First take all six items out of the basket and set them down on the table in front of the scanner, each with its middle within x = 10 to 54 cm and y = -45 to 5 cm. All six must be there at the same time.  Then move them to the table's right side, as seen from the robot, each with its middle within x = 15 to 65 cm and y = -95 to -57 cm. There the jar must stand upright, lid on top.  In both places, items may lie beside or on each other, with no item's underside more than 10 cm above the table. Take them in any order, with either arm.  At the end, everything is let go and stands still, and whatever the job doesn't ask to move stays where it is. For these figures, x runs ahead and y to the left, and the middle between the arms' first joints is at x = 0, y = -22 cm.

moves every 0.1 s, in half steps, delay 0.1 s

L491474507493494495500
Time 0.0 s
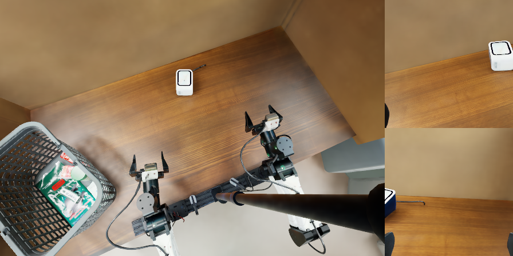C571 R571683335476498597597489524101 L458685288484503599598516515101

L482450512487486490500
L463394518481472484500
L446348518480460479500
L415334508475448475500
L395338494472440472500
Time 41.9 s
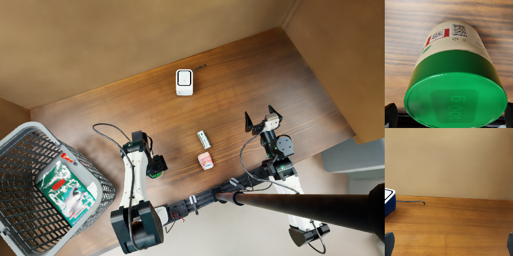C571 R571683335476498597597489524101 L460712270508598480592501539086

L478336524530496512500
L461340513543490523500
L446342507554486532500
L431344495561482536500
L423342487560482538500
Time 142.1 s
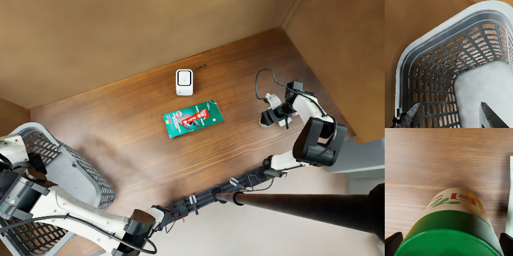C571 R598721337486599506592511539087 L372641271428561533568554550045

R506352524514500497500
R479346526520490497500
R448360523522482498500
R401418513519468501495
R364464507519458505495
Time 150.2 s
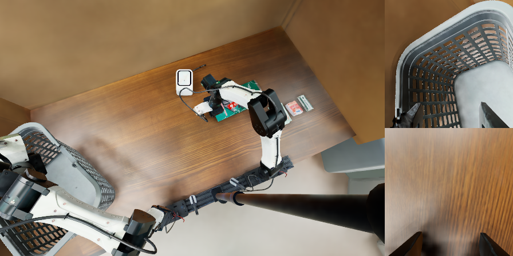C571 R527733352486599495455498589052 L372641271428561533568554550045

R596482550512488492500
R597482548510488491500
R595482548510486491500
R584482543508488495500
R573482543508490497500
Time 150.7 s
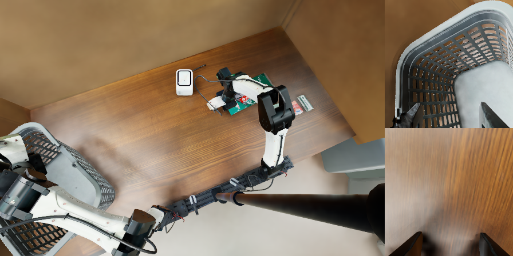C571 R544733361491600498452497588052 L372641271428561533568554550045

R558482538505492498500
R548480536504492500500
R513470522510494497500
R484466507512496492500
R475428499514498486500
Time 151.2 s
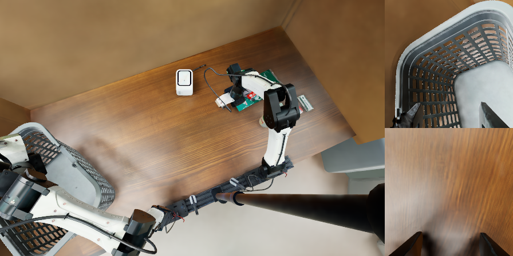C571 R554733365495600499450498586052 L372641271428561533568554550045

R469388497517500483500
R475350514525502484500
R481330531533504487500
R488346530531506491500
R492370525527506491500
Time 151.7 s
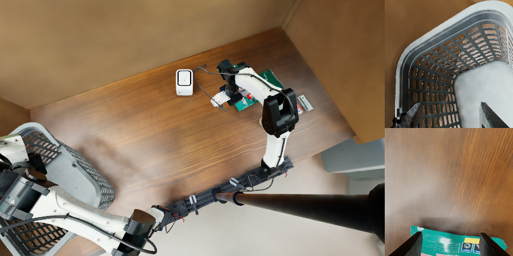C571 R549716361508600501447503585052 L372641271428561533568554550045

R495400518522504493500
R496416516520504497500
R497438514517502500500
R499448513514502503500
R498454510513502505500
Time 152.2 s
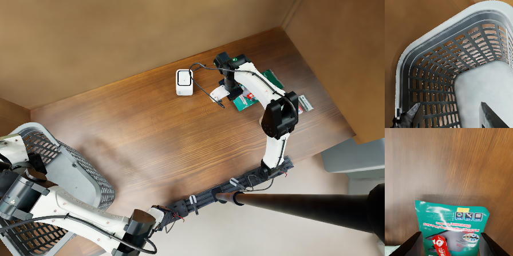C571 R548705363514599507448501585052 L372641271428561533568554550045

R498456510513502505500
R498456510513502505500
R496456509513500505500
R497460507510500506500
R499472504507500505500
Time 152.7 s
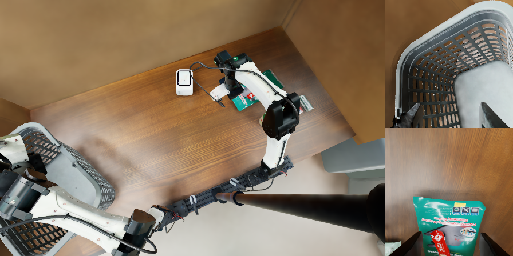C571 R548702364514598511449498586052 L372641271428561533568554550045

R499490502
hold
R501504498
R500504500
hold
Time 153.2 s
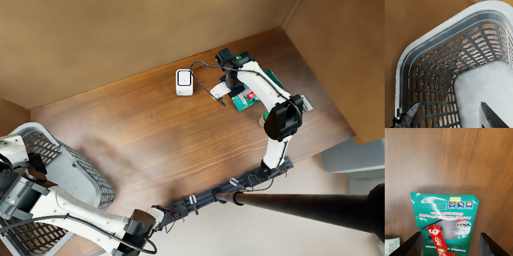C571 R548699364512598513449495586052 L372641271428561533568554550045

R500504500
R500504500
hold
hold
hold
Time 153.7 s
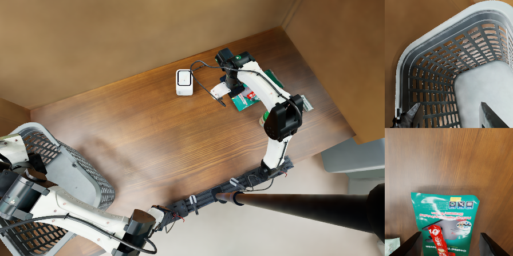C571 R548699364512598513449495586052 L372641271428561533568554550045

hold
hold
hold
hold
hold
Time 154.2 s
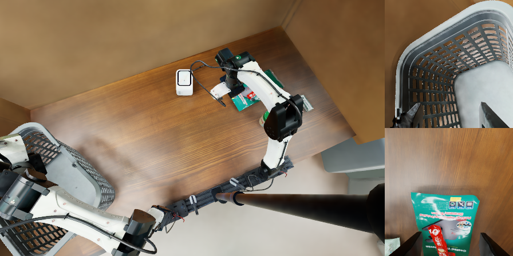C571 R548699364512598513449495586052 L372641271428561533568554550045

hold
hold
hold
hold
hold
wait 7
done
